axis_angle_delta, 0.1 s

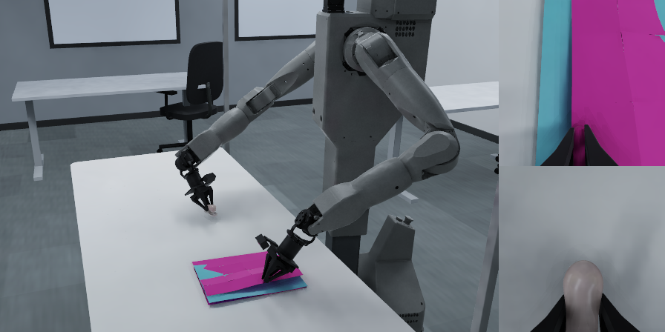R 576 100 43, -42 53 -73, 78 62 1, 26. L 424 603 35, 62 13 -78, 20 -98 0, 9. Base. Camera 624 1897 869, -11 -93 -34, -99 11 0

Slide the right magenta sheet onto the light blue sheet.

right position: 0.1 0.0 0.1; rotation: -0.46 0.64 -0.62 0.1; gripper: 1.9
left position: 0.2 0.1 0.4; rotation: 0.55 -0.74 -0.40 0.6; gripper: 0.0
